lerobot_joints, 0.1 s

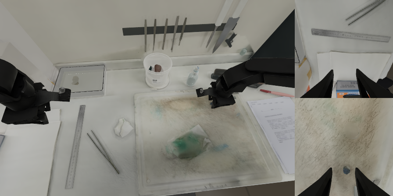R joints -68 49 105 -87 -46 38 47, 489 -275 29, 0 1 -100, 100 2 0, 39. L joints 59 -75 -78 120 66 -31 -81, 377 325 178, -1 8 -100, -98 -21 0, 40. Torso joints 45. Base. Camera 219 27 543, 51 -2 -86, -2 -100 1
{"right_j1.pos": -67.8, "right_j2.pos": 48.9, "right_j3.pos": 105.1, "right_j4.pos": -86.9, "right_j5.pos": -45.9, "right_j6.pos": 38.3, "right_j7.pos": 47.2, "right_grip.pos": 39, "left_j1.pos": 58.6, "left_j2.pos": -74.9, "left_j3.pos": -78.4, "left_j4.pos": 120.3, "left_j5.pos": 66.0, "left_j6.pos": -30.9, "left_j7.pos": -80.5, "left_grip.pos": 40, "t1.pos": 44.6, "forward.pos": 0.0, "left.pos": 0.0, "turn_left.pos": 0.0}

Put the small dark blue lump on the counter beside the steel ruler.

{"right_j1.pos": -67.3, "right_j2.pos": 48.9, "right_j3.pos": 105.1, "right_j4.pos": -86.7, "right_j5.pos": -45.2, "right_j6.pos": 37.9, "right_j7.pos": 46.5, "right_grip.pos": 40, "left_j1.pos": 58.6, "left_j2.pos": -74.9, "left_j3.pos": -78.4, "left_j4.pos": 120.3, "left_j5.pos": 66.0, "left_j6.pos": -30.9, "left_j7.pos": -80.5, "left_grip.pos": 42, "t1.pos": 44.6, "forward.pos": 0.0, "left.pos": 0.0, "turn_left.pos": 0.0}
